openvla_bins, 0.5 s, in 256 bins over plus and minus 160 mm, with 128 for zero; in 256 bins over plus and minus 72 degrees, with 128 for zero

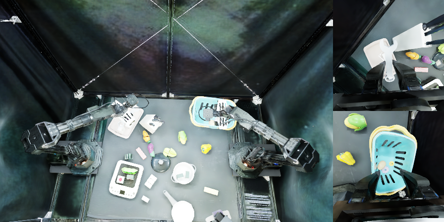R 272 27 1173, -22 8 97, 1 -100 9, 60. L -213 22 1195, 25 8 96, 68 69 -24, 19. Camera 1248, 1 -41 -91

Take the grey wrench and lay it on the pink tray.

163 131 198 107 142 127 253 85 119 194 99 104 111 0
